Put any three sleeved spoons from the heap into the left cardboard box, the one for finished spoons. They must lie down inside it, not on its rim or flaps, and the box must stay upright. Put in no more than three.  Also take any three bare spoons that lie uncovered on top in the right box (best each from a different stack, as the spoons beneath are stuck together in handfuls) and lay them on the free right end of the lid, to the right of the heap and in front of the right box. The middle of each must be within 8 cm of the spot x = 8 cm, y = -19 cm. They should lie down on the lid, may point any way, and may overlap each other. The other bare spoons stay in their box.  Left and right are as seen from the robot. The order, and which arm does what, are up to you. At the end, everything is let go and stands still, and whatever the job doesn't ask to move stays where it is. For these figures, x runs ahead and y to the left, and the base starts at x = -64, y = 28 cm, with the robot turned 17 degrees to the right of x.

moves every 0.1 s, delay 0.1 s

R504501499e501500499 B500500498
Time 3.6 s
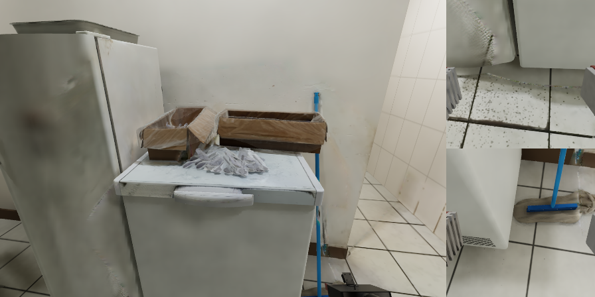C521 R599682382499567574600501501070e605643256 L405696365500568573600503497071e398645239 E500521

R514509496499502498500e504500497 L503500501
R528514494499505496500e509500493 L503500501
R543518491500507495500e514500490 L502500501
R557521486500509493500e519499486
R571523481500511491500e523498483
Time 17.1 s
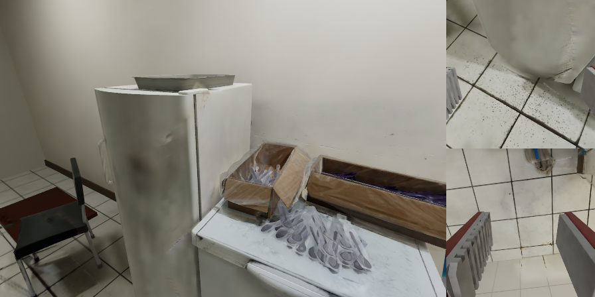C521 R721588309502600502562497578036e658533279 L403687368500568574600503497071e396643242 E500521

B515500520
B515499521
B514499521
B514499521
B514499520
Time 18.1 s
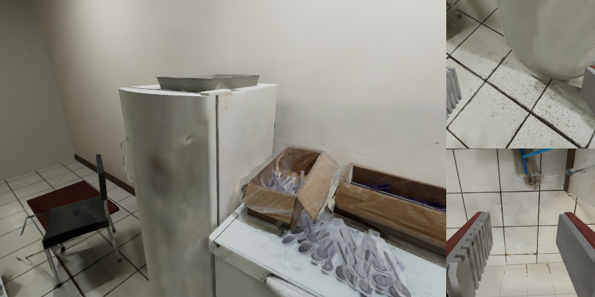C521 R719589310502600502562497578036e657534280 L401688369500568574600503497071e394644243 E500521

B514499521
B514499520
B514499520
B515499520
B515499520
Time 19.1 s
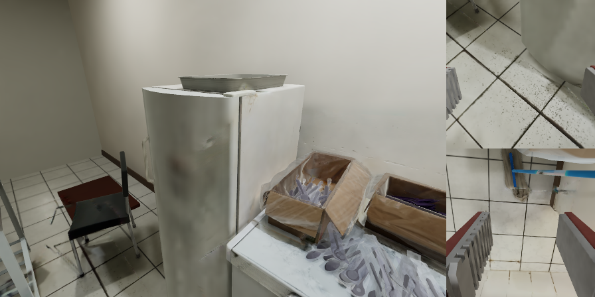C521 R720588309502600502562497579036e658533278 L402687366500568574600503497071e396643240 E500521

B514499520
B514499520
B515499520
B515499520
B515499521
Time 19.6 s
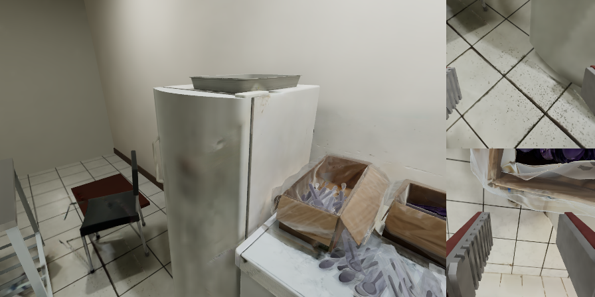C521 R720592303502600502562497578036e658537273 L403691363501568574600503497071e395647237 E500521

B515499521
B515499520
B515499520
B515499520
B514499521
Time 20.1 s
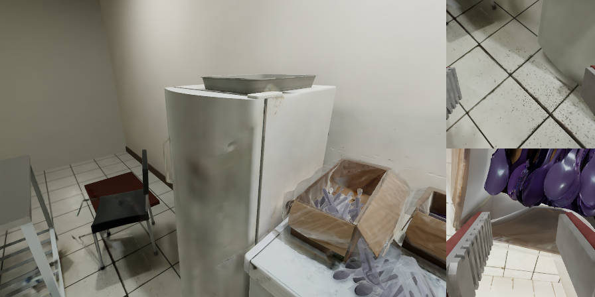C521 R723588307502600502562497578036e661533276 L406687366500568574600503497071e398643240 E500521

B514499521
B514499521
B515499520
B515499520
B515499520
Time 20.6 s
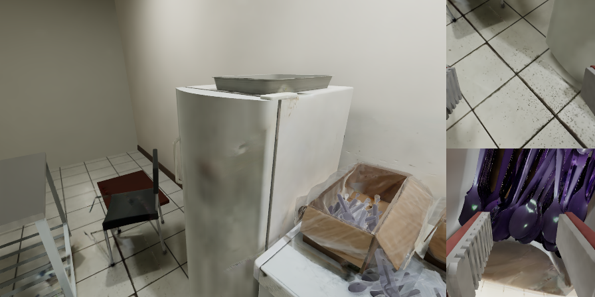C521 R718589310502600502562497578036e656535280 L401689369500568574600503497071e394644243 E500521

B515499521
B511499515
B507499509
hold
hold
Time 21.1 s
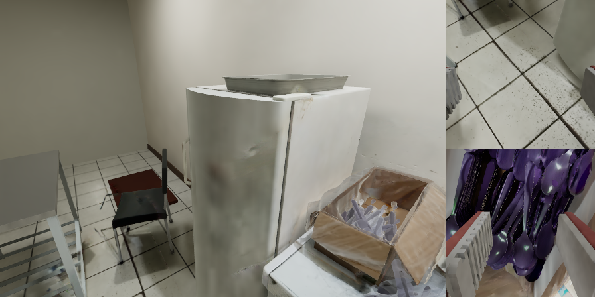C521 R721591305502600502562497578036e659536275 L404690365500568574600503497071e396646239 E498523

hold
hold
E260596
E260596
E305551
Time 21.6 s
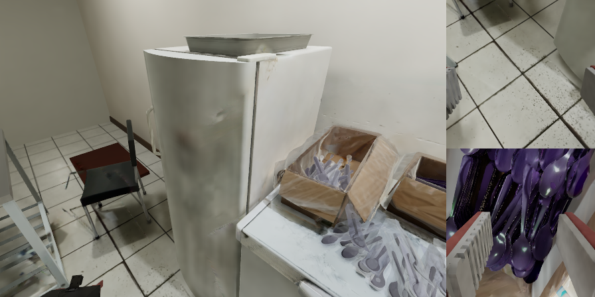C530 R708589336501600502550497587036e652534297 L386688347489568573599503512071e397644221 E487531

E375511
E446501
E489500
hold
hold
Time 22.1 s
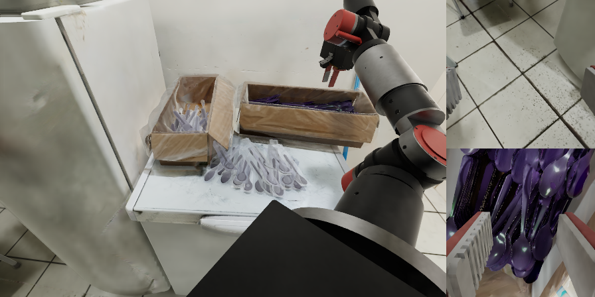C540 R598580448500600503484497599036e579525382 L340679254446568550570503571071e428634164 E452540

R505506501500502499500e502500500
R518522504500507497500e509500498
R530538505500510495500e516501496
R530545506501509495500e519502495
R524541506502507495500e519504495
R512527505502503497500e515502495
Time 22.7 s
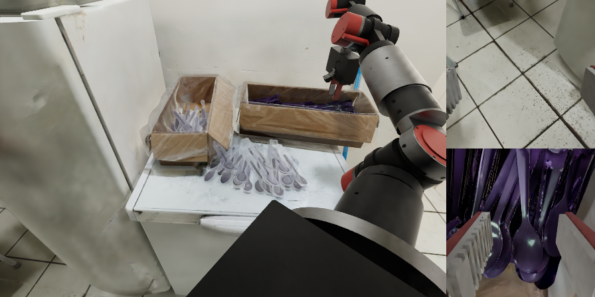C540 R610598451509600503499497600036e584525381 L340679254446568550570503572071e428634164 E452540

R505509502e508498497
hold
hold
hold
hold
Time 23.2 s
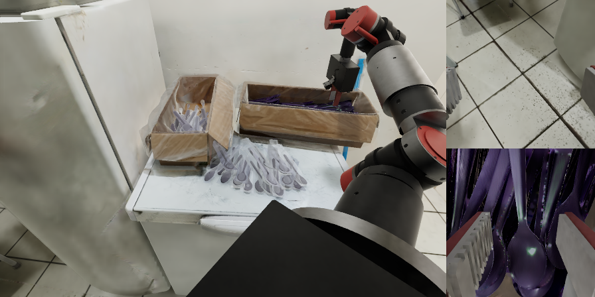C540 R611601451509600504499496600036e586526380 L340679254446568550570503572071e428634164 E452540

R500502500500500500480
R500504500500500500480
R500504500500500500489
R500503500
R500503500
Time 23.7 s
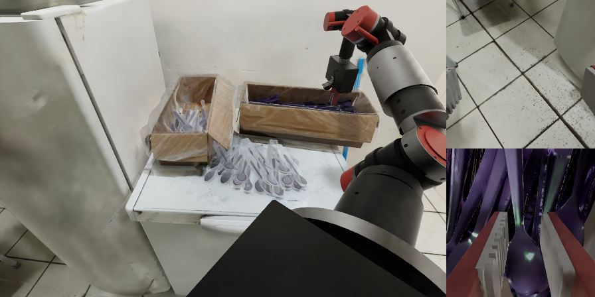C540 R611602452509599504499496600018e587526380 L340679254446568550570503572071e428634164 E452540

R500503500
R500503500
R501504500
R500504500
R500503500
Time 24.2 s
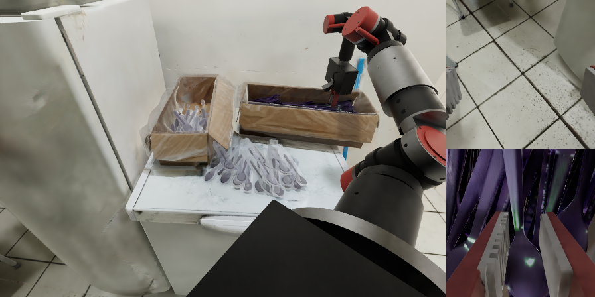C540 R611604452509599504499496600017e587527380 L340679254446568550570503572071e428634164 E452540

R500503500
R501504500
R500503500
hold
hold
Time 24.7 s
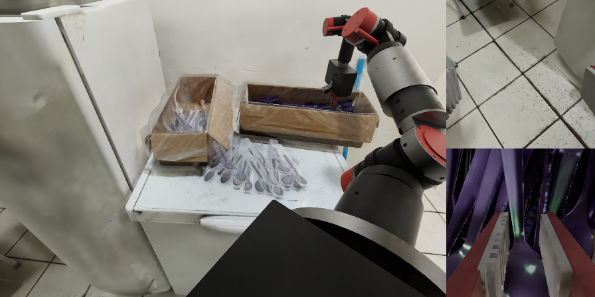C540 R611605452510599504499496600017e587527380 L340679254446568550570503572071e428634164 E452540

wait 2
R500501500500500500495
R500501500500500500495
R500500500500500500494
R500500500500500500495
R500500500500500500495
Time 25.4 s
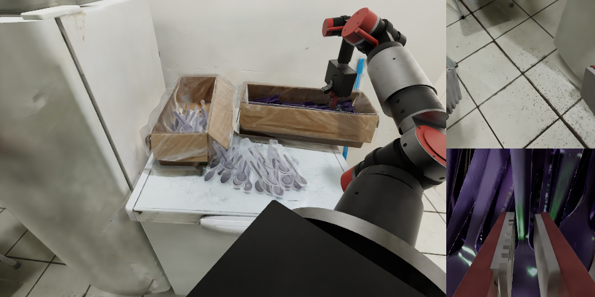C540 R611606452510599504499496600010e587527380 L340679254446568550570503572071e428634164 E452540

R500500500500500500495
R500500500500500500495
R500500500500500500506
R500494500
R500488500
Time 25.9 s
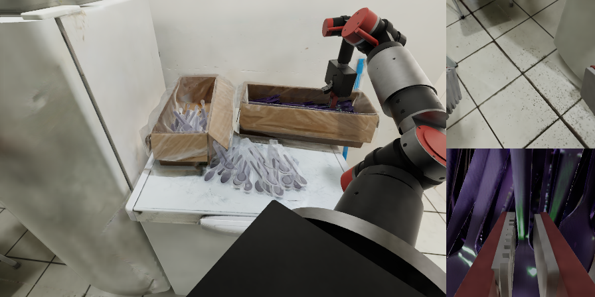C540 R611606452509599504499496600010e587527380 L340679254446568550570503572071e428634164 E452540

R500485500
R500489500
R500496500
hold
hold
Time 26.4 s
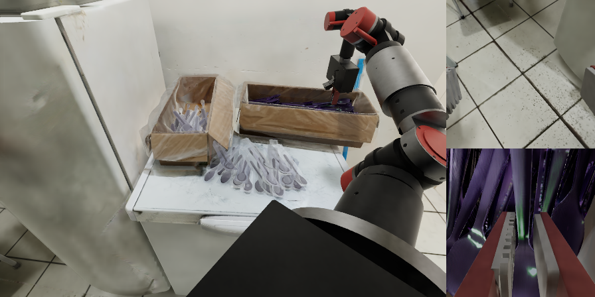C540 R612601452509599504500496600010e586526380 L340679254446568550570503572071e428634164 E452540

hold
R498498500e501497499
R494497500500497500500e501493498
R489494500500494501500e501488495
R484490499500492501500e502484493
R481488498501489501500e504479490
R479484496501487501500e505475487
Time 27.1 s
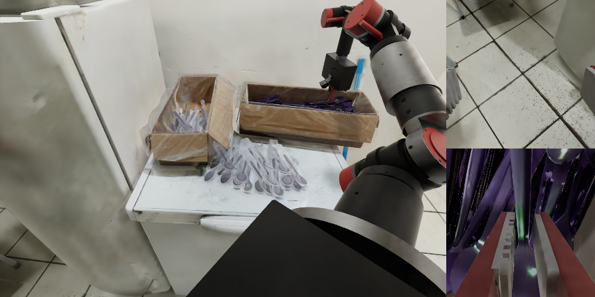C540 R605598451508600505487496599010e587520377 L340679254446568550570503572071e428634164 E452540

R480482492501487501500e506474484
R482480488502486500500e509471480
R485478484502485500500e512470476
R490477480502485500500e514471473
R495479476502486500500e518472469
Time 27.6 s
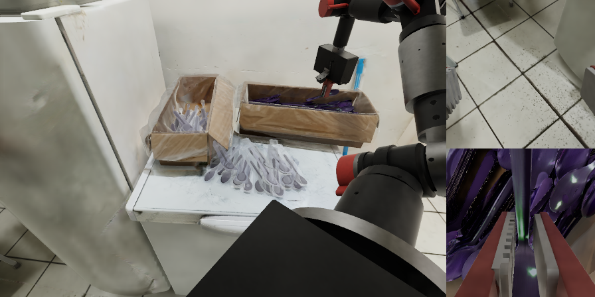C540 R596588444505599509461493592010e593506365 L340679254446568550570503572071e428634164 E452540

R500482471502487501500e521474464
R505485467503488501500e524478461
R509490464503490501500e526482458
R511495462502491501500e526487459
R511499461502492502500e526492458
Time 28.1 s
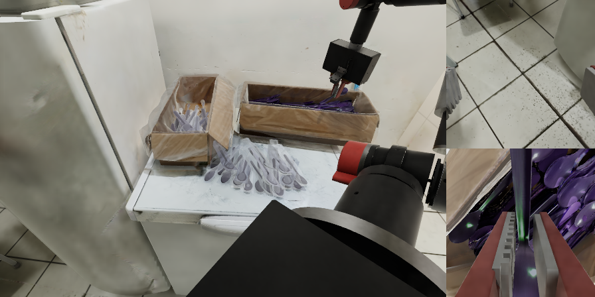C540 R599582425502599514442490581010e605496345 L340679254446568550570503572071e428634164 E452540

R512504459501493503500e526496458
R510507461501494504500e526501459
R508512463501495504500e523504463
R505513466501496504500e520506466
R503513469501497504500e517507470
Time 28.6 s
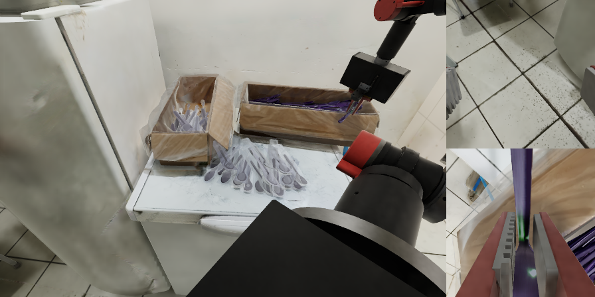C540 R604588404494599515435485574010e616495326 L340679254446568550570503572071e428634164 E452540

R501512475500497503500e514507476
R500509483500498503500e510506485
R500505490e506504490
R500501497e502501496
hold
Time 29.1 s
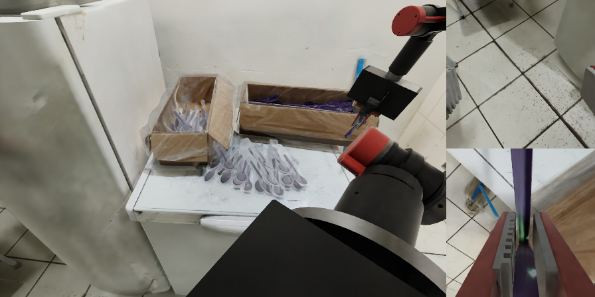C540 R604592395490598515433482572010e621498318 L340679254446568550570503572071e428634164 E452540

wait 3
R500509498500495497500e500500503
R500532492499484492500e498499512
R497557482497472488500e496500522
R491569469495462487500e495501528
R483565459495459491500e495503527
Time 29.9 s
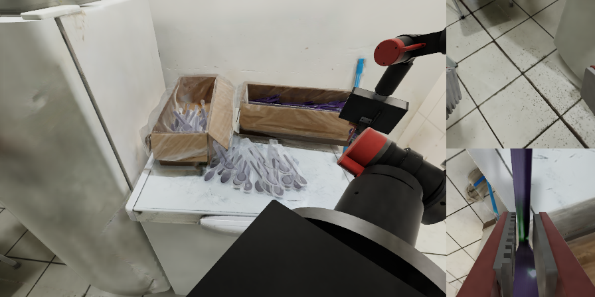C540 R602613388500599510409496541009e620499323 L340679254446568550570503572071e428634164 E452540

R479553456495463497500e495503523
R483532467495476500500e497502515
R493512486498491500500e499501507
R499502497
hold
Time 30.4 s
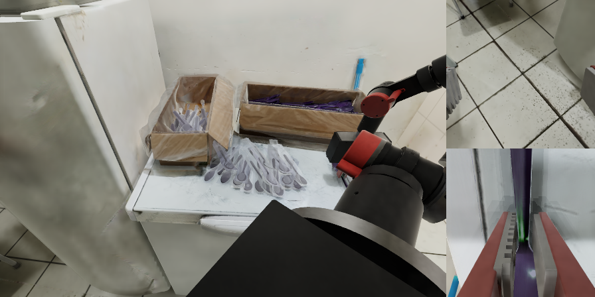C540 R596628375500600504400500505009e619499331 L340679254446568550570503572071e428634164 E452540

hold
hold
R500494500500500500533
R500488500500500500533
R500485500500500500524
R500485500500501500512
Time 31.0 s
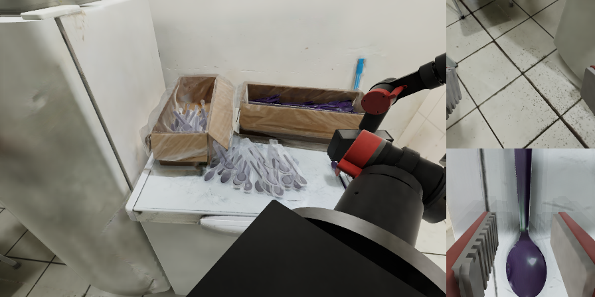C540 R596625375500600504400500505041e618498329 L340679254446568550570503572071e428634164 E452540

R500487500
R500493501
R500498501
hold
hold
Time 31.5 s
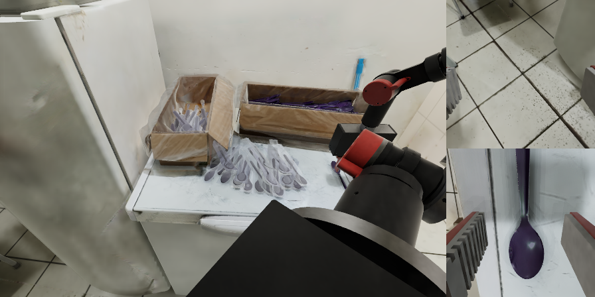C540 R596621375500600504400500506042e618497326 L340679254446568550570503572071e428634164 E452540

hold
R496498500500498500500e499499501
R485495502499495500500e496498506
R471491503499492500500e493497511
R461488502498490500500e490497515
R457486499498488499500e489497517
R456486495498487499500e488497517
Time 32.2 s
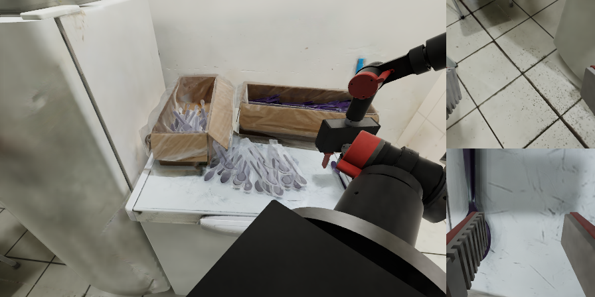C540 R580616376500600502401500490042e614496331 L340679254446568550570503572071e428634163 E452540

R459487494498488500500e488498515
R469490493498491500500e491498512
R480494495499495500500e494499508
R493498498e498499503
hold
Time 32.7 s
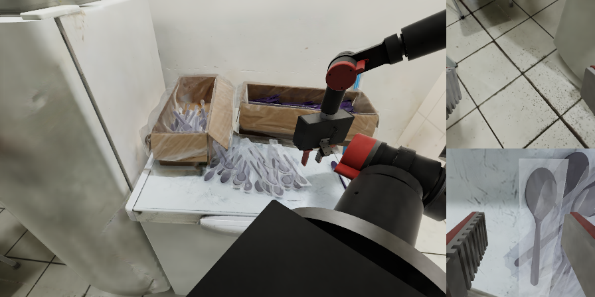C540 R566612374500600500403500476042e610495338 L340679254446568550570503572071e428634163 E452540

hold
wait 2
R498511501500500502500e502505508
R494536500499501506500e505517523
R490553494497502509500e508527533
R491544489497501508500e507524526
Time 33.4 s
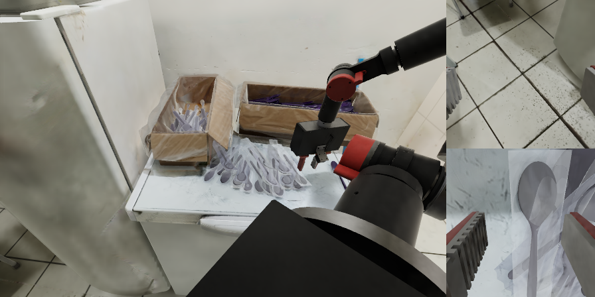C540 R563625374492600499403492478042e611499343 L340679254446568550570503572071e428634163 E452540

R495519493498500504500e503511511
R499503498
hold
hold
hold
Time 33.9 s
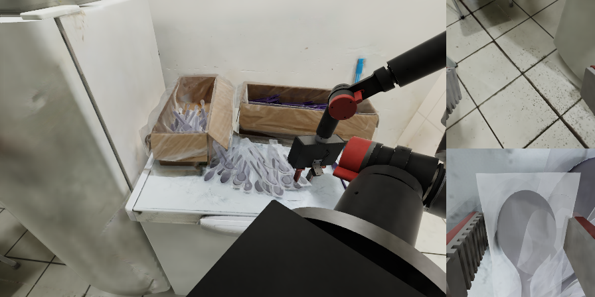C540 R562630371489599497403488478042e613504348 L340679254446568550570503572071e428634163 E452540

R500500500500500500495
R500500499500500500495
R500499500500500500493
R500499500500500500493
R500500500500500500493
R500500500500500500493
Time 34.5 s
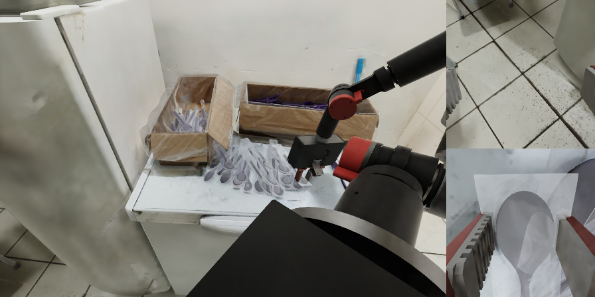C540 R562630371489599497403488478031e613504348 L340679254446568550570503572071e428634163 E452540

R500500500500500500493
R500499500500500500495
R500493500500500500495
R500488500500500500506
R500486500
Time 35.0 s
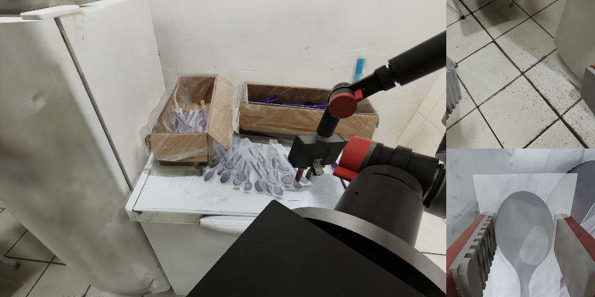C540 R563628371489599496403488478031e613503347 L340679254446568550570503572071e428634163 E452540

R500489501
R500495501
hold
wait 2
R496492505502501500500e497495498
R485472517505503500500e490484491
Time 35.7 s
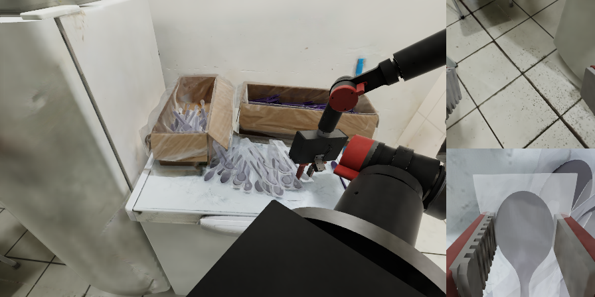C540 R562624372489599498403489478031e611499342 L340679254446568550570503572071e428634163 E452540

R471446528509504500500e481473482
R456427526511505501500e473465472
R445418512511503502500e468463465
R439419494510501502500e466466460
R441431478508499501500e467472461
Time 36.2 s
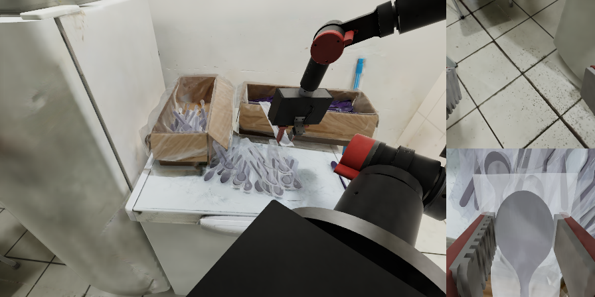C540 R537587380487598516402490483031e600486330 L340679254446568550570503572071e428634163 E452540

R453450472505497501500e473480467
R472472479502498500500e483489479
R490490492e493496492
R498498498
hold
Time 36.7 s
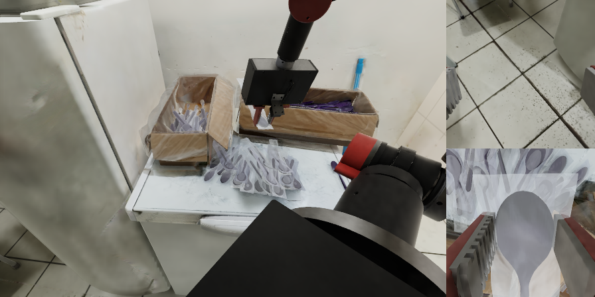C540 R524573372486597520403490479031e590479320 L340679254446568550570503572071e428634163 E452540

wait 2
R498498502e498499501
R492496506e492497506
R484495512500501499500e482496512
R476494516500502498500e472495518
R468495521499502498500e464496524
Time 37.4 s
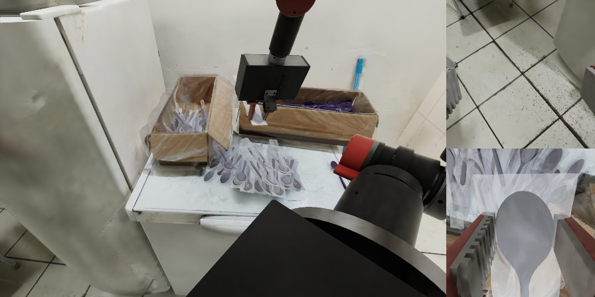C540 R517571377487597520402491482031e582478326 L340679254446568550570503572071e428634163 E452540

R462498524498502498500e457498529
R457502526498503498500e453503531
R454508526497503498500e449508534
R452513526497503498500e447514535
R453521525496504498500e447521535
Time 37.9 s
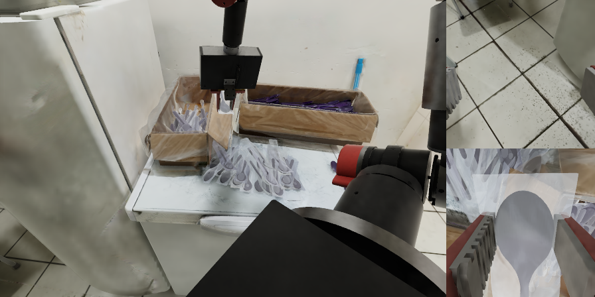C540 R494573391491598517401494487031e558482342 L340679254446568550570503572071e428634163 E452540

R453528523495505498500e447527535
R457534520495505498500e449533532
R462539518494506498500e454536528
R468540515494506499500e459538525
R475540511495506498500e467537520
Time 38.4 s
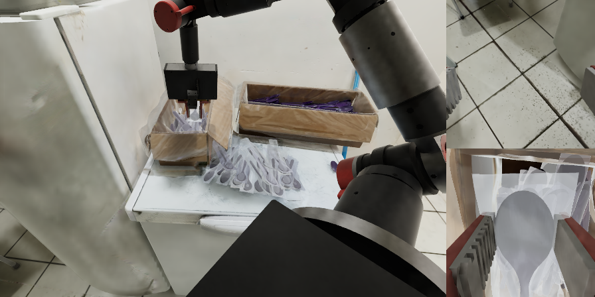C540 R472590402495600508400495498031e534497358 L340679254446568550570503572071e428634163 E452540

R481536509496506498500e472534516
R486533506496505499500e478530512
R492525503497503499500e485523508
R496514501498502499500e491513504
R498506501e495506502
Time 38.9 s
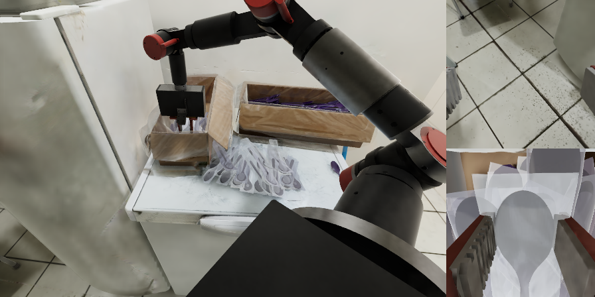C540 R465605406498600502400498506031e523511364 L340679254446568550570503572071e428634163 E452540

hold
hold
hold
hold
R500493500500500500514
R500487500500500500509
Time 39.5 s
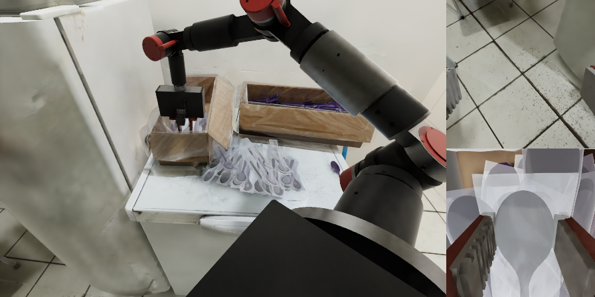C540 R465605406498600502400498507036e522512364 L340679254446568550570503572071e428634163 E452540

R500486500
R500486500
R499488500
R499493500
R500498499
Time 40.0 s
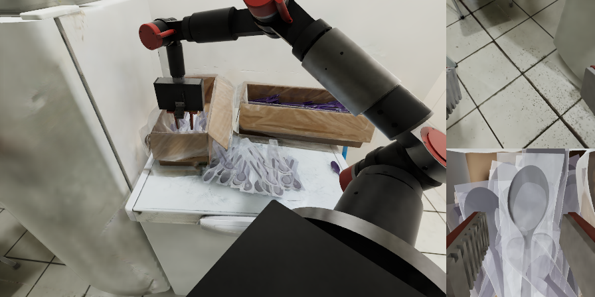C540 R465599406498600502400498507040e522510363 L340679254446568550570503572071e428634163 E452540

hold
hold
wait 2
R501498502501502500500e502498500
R505492505502508501500e506493499
R509486509503515502500e511487498
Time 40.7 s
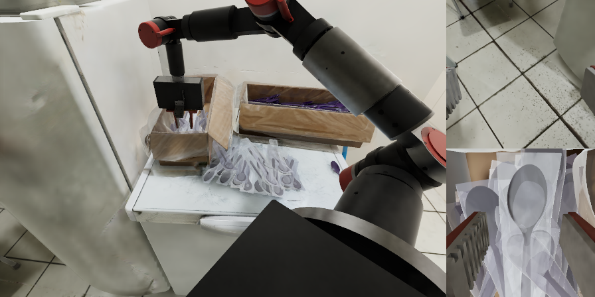C540 R465597406497600503401497512040e524508363 L340679254446568550570503572071e428634163 E452540

R512481513504520503500e515483497
R515479514505523504500e518481496
R516479513505524504500e520481495
R515481511504521504500e518484495
R512485508503517504500e515487496
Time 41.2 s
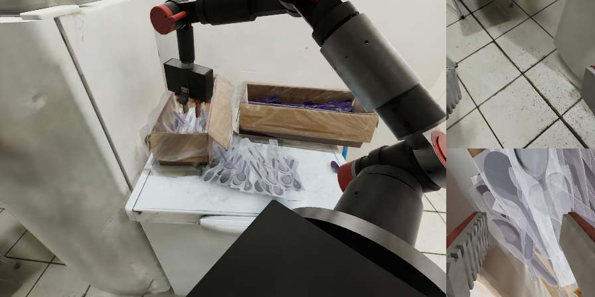C540 R473587413494599513415488551040e532501361 L340679254446568550570503572071e428634163 E452540

R507491505502510503500e509492497
R503496502501504501500e504496499
hold
hold
hold
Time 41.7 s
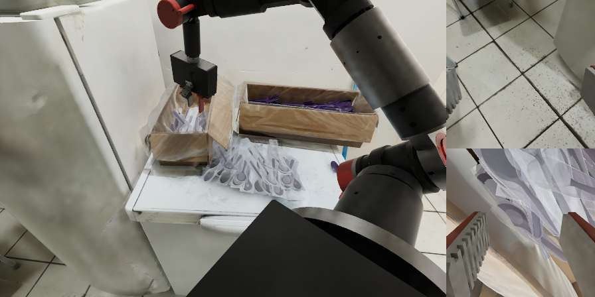C540 R475585414493598516420485559040e536498360 L340679254446568550570503572071e428634163 E452540

hold
R506500507500503500500e503499502
R522500523503511501500e511497503
R545500542506521502500e521494505
R566499556508529503500e528493506
R585500561509535504500e533493506
R602501561509539504500e538494506
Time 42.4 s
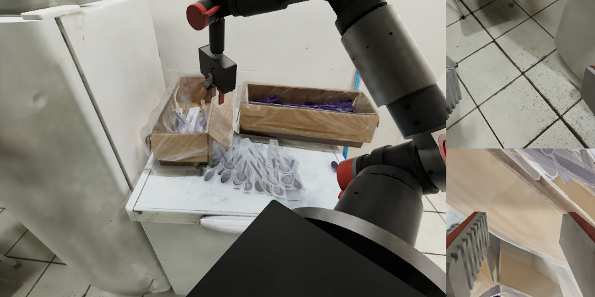C540 R503585437499596529453474585040e547496362 L340679254446568550570503572071e428634163 E452540

R610503553509539505500e538496505
R614506541509538505500e538496502
R606508528508535505500e535498501
R595509517507530504500e531500501
R572507508505522503500e523500500
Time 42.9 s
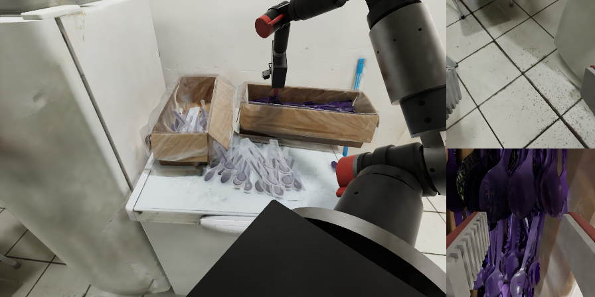C540 R561589456515591539519459589040e564494363 L340679254446568550570503572071e428634164 E452540

R543505503503513502500e514500500
R515502500501505501500e505500500
R503500500
hold
hold
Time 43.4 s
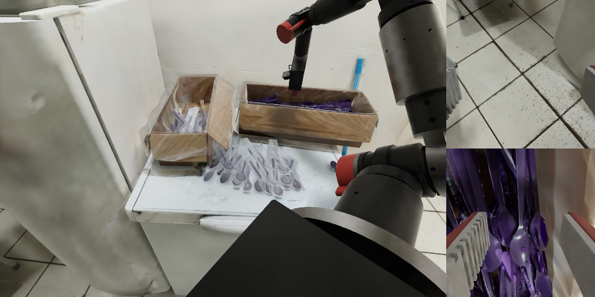C540 R572590457518590539530457585040e570496365 L340679254446568550570503572071e428634163 E452540

hold
R499502501e500502503
R498509505497499501500e502510510
R499517508494499502500e506521519
R504523508492501503500e509528523
R511525508491502504500e512533524
R518524506491503505500e514534522
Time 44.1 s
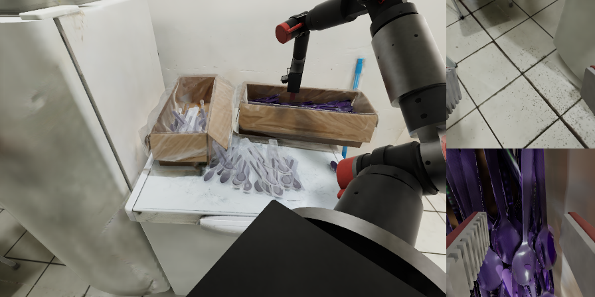C540 R572599461514595529532468589040e573504372 L340679254446568550570503572071e428634163 E452540

R523522502492504505500e514531517
R522516499494504504500e512524512
R516510499496503502500e508516507
R506504500e503507503
hold
